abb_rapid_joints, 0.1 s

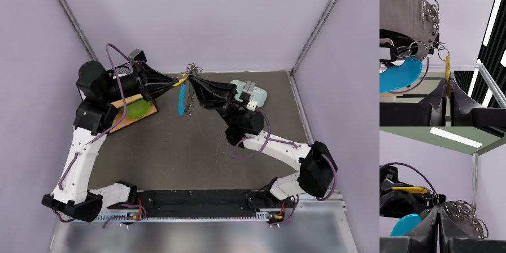R joints 49 82 59 80 -12 10, 228 17 525, 20 53 82, 90 -43 6, 2. L joints -20 67 92 -15 53 -105, 200 72 550, 29 -95 9, 11 12 99, 4. Camera -165 16 960, 49 3 -87, 0 -100 -3
T_ROB_R: MoveAbsJ [49.3,81.6,59.3,79.8,-12.1,10.1], vmax, fine, tool0;
T_ROB_R: g_MoveTo 1.9;
T_ROB_L: MoveAbsJ [-19.8,67.3,91.9,-15.4,53.3,-104.7], vmax, fine, tool0;
T_ROB_L: g_MoveTo 3.8;

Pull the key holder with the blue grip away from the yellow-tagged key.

T_ROB_R: MoveAbsJ [52.4,83.4,67.6,79.2,-5.2,4.3], vmax, fine, tool0;
T_ROB_R: g_MoveTo 0.0;
T_ROB_L: MoveAbsJ [-22.8,72.4,103.7,-21.3,45.7,-104.6], vmax, fine, tool0;
T_ROB_L: g_MoveTo 0.1;
